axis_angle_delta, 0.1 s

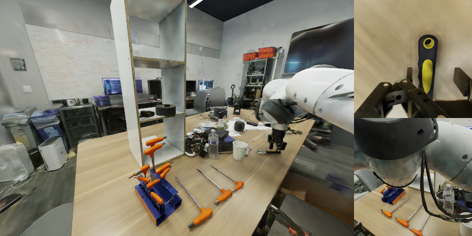R 368 -633 27, -1 0 -100, -78 62 1, 61. Camera 159 370 501, 78 -56 -28, -58 -81 -1

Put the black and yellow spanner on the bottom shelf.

position: 0.3 -0.8 -1.4; rotation: -0.21 -0.92 -0.34 0.7; gripper: 6.2
